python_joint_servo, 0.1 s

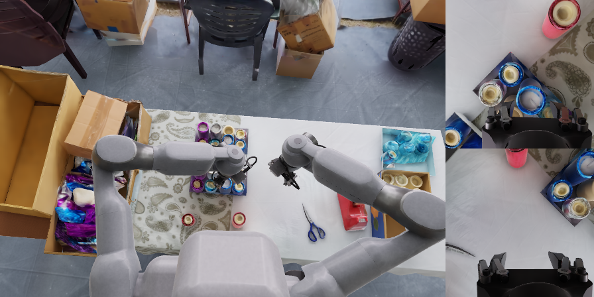R joints 59 33 -105 112 11 -7 -68, 399 -244 183, 0 0 -100, 74 67 0, 70. L joints -32 -78 83 -95 -12 31 65, 389 -39 128, 0 0 -100, -67 74 0, 60. Camera 70 -21 1326, 36 0 -93, 2 -100 1
right.servo_j([1.025, 0.576, -1.828, 1.949, 0.199, -0.120, -1.191])
right.gripper.move(0.070)
left.servo_j([-0.560, -1.364, 1.448, -1.652, -0.204, 0.539, 1.141])
left.gripper.move(0.060)

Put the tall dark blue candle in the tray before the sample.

left.servo_j([-0.617, -1.291, 1.436, -1.739, -0.216, 0.542, 1.169])
left.gripper.move(0.070)
